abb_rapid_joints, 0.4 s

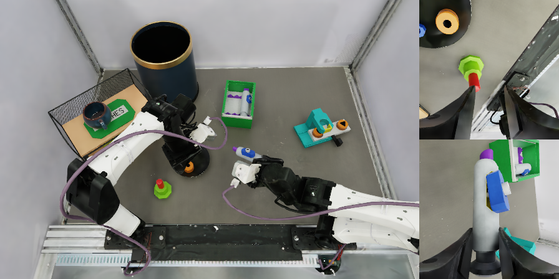R joints 66 53 33 -15 31 -39, 205 -105 161, 74 44 -51, 64 -25 73, 32. L joints -33 88 79 -78 15 27, 195 153 164, -10 -25 -96, -86 -47 21, 39. Camera -157 31 965, 48 3 -87, 1 -100 -3
T_ROB_R: MoveAbsJ [65.8,53.1,32.6,-14.6,30.7,-38.7], vmax, fine, tool0;
T_ROB_R: g_MoveTo 31.9;
T_ROB_L: MoveAbsJ [-32.9,88.2,79.0,-77.8,15.1,27.4], vmax, fine, tool0;
T_ROB_L: g_MoveTo 39.1;

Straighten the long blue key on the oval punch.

T_ROB_R: MoveAbsJ [55.9,48.1,32.6,-13.0,7.1,-50.0], vmax, fine, tool0;
T_ROB_R: g_MoveTo 0.0;
T_ROB_L: MoveAbsJ [-34.8,93.3,90.1,-80.4,29.5,34.4], vmax, fine, tool0;
T_ROB_L: g_MoveTo 40.4;
